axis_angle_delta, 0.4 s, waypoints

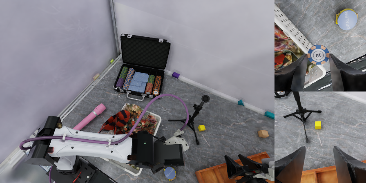R 350 -260 178, 80 57 -19, 57 -82 -1, 50. L 199 -5 143, 36 -19 -91, -52 -85 -3, 38. Camera 65 -2 786, 48 29 -83, 52 -86 0

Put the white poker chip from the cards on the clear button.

right position: 0.0 0.0 0.0; rotation: -0.14 0.91 -0.38 0.2; gripper: 5.0
left position: 0.1 -3.6 -5.0; rotation: -0.62 -0.58 0.52 6.2; gripper: 0.0
